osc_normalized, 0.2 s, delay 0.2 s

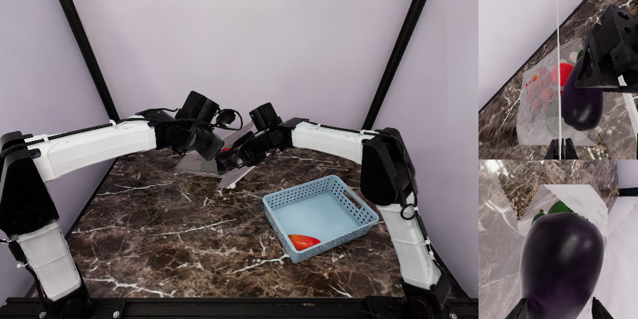R 439 23 155, 38 63 -68, 45 52 73, 51. L 390 92 243, 73 -22 -65, -57 -72 -39, 1. Camera -180 8 658, 77 1 -64, 0 -100 -1

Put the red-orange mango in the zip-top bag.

[-0.122, -0.098, 0.011, -0.012, 0.078, -0.031, -0.09, -0.005, -0.018, -0.001, -0.010, 0.004, -0.011, 1.00]
